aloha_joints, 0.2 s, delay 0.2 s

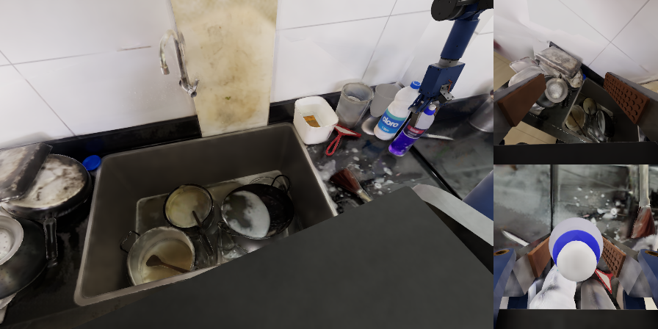R joints -27 -3 -81 -66 -79 -3, 321 -757 184, -24 2 -97, 6 100 0, 56. L joints -96 -74 -146 105 -129 152, 328 520 484, 80 -2 -60, 28 -88 40, 75. Torso joints 238. Base. Head -21 55. Camera 17 -23 730, 54 -21 -81, -38 -93 -1
[-1.681, -1.288, -2.552, 1.831, -2.246, 2.648, 1.00, -0.467, -0.051, -1.418, -1.147, -1.377, -0.055, 0.74, 0.238, 0.000, 0.000, 0.000, -0.366, 0.961]

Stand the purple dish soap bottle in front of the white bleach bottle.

[-1.681, -1.288, -2.552, 1.831, -2.246, 2.648, 1.00, -0.481, -0.015, -1.346, -1.136, -1.379, -0.094, 0.20, 0.238, 0.000, 0.000, 0.000, -0.366, 0.960]
